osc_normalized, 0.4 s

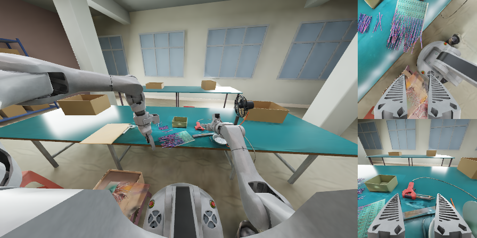R 513 -233 124, 90 0 -44, 0 -100 0, 119. L 274 214 107, 6 -9 -99, -79 -61 1, 79. Base. Camera -244 24 572, 89 0 -46, 0 -100 0

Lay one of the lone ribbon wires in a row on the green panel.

[0.000, 0.000, 0.000, 0.000, 0.000, 0.000, -0.99, 0.000, 0.000, 0.000, 0.000, 0.000, 0.000, -0.34, 0.126, -0.008, 0.000]
